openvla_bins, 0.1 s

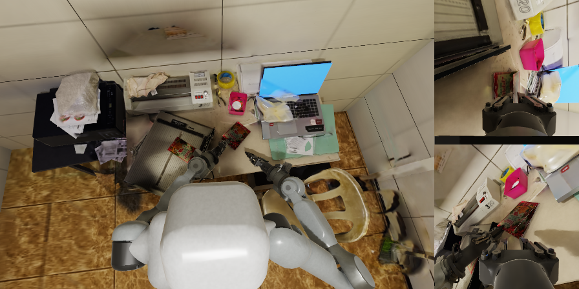R 161 46 1168, -54 -46 71, 71 20 67, 29. L 68 -24 1243, 54 -48 69, 34 -63 -70, 12. Camera 1232, 0 -32 -95

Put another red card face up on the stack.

128 128 128 128 128 128 85 127 130 134 128 128 128 39
